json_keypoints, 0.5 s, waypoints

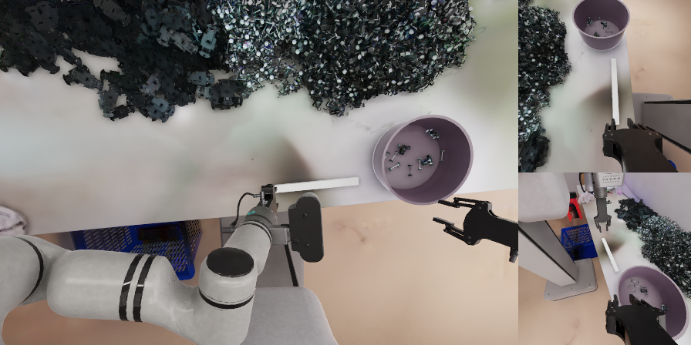R 184 -383 144, 10 51 -86, 98 -20 0, 35. L 209 -25 94, 2 -21 -98, -100 -8 0, 34. Camera 363 7 628, -17 0 -99, -2 -100 1
{"right": {"points": [172.5, -444.2, 246.4, 157.4, -378.0, 143.7, 211.0, -388.7, 143.5]}, "left": {"points": [207.1, 0.1, 211.3, 182.0, -27.3, 94.0, 236.3, -23.2, 94.0]}}

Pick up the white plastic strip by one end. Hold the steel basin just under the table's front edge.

{"right": {"points": [172.2, -445.8, 252.6, 157.0, -380.0, 149.6, 211.3, -390.8, 149.6]}, "left": {"points": [206.6, -1.1, 212.3, 180.9, -28.3, 94.9, 236.4, -23.9, 94.9]}}
